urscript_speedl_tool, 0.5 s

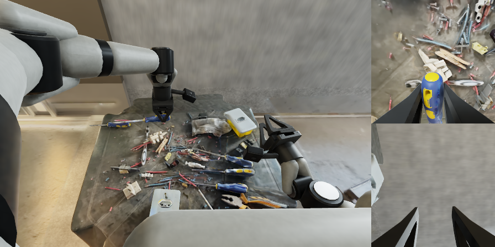R 236 392 382, -25 -11 96, 4 -99 -11, 38. L -82 458 472, -5 100 -8, 12 -7 -99, 23. Base. Camera 566, 0 72 69, 100 1 0

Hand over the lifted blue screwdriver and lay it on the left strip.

speedl(in_tool([-0.241, -0.014, 0.003, 0.04, -0.47, -0.05]), a=5) # right
rq_move(146) # right
speedl(in_tool([-0.246, -0.061, 0.069, 0.15, -0.02, 0.24]), a=5) # left
rq_move(255) # left
set_base([0.000, 0.000, -0.002])
